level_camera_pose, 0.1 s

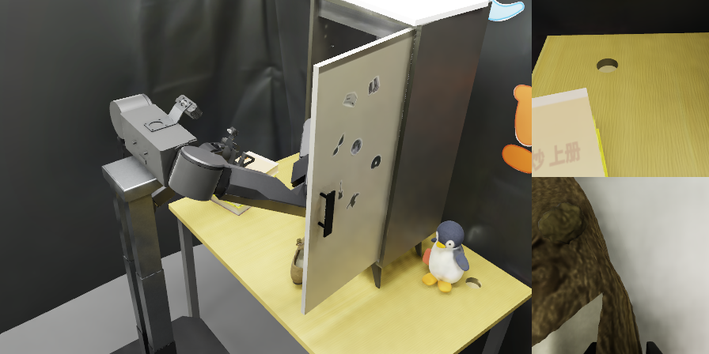R 293 975 1583, 50 80 32, 18 27 -95, 21. L -82 1114 1787, 74 37 56, 59 2 -81, 99. Camera 1394, 0 56 83, 100 0 0
R573744646550580532518527405021 L479778697574537556559502419099

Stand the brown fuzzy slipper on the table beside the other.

R573742646551579533519527406000
